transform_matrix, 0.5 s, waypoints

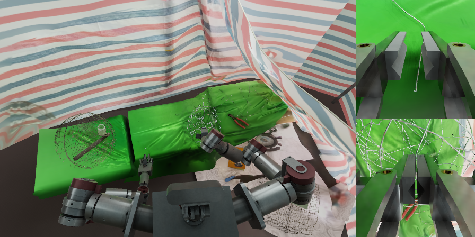R 447 -151 204, 60 -13 -79, 80 2 60, 2. L 364 247 30, 76 3 -64, 5 -100 2, 16. Camera -84 47 1418, 46 -3 -89, -8 -100 -1
right matrix: 0.064 0.798 0.600 0.447 0.992 0.017 -0.129 -0.151 -0.113 0.603 -0.790 0.204; gripper: 0.002
left matrix: 0.643 0.052 0.764 0.364 0.048 -0.998 0.027 0.247 0.765 0.019 -0.644 0.030; gripper: 0.016

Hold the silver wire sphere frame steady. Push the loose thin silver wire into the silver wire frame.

right matrix: 0.065 0.798 0.600 0.447 0.992 0.017 -0.129 -0.151 -0.113 0.603 -0.790 0.204; gripper: 0.000
left matrix: 0.611 -0.108 0.784 0.341 -0.065 -0.994 -0.087 0.242 0.789 0.002 -0.615 0.018; gripper: 0.017
